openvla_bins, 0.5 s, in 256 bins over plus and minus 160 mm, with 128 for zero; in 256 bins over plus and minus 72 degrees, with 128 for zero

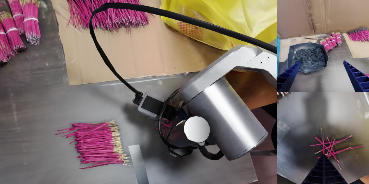R 91 87 718, -14 20 97, 45 -86 24, 1. L -290 44 440, -20 -70 69, 98 -8 20, 103. Camera 715, 15 -20 -97

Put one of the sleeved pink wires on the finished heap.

131 119 110 128 128 128 0 128 128 128 128 128 128 255
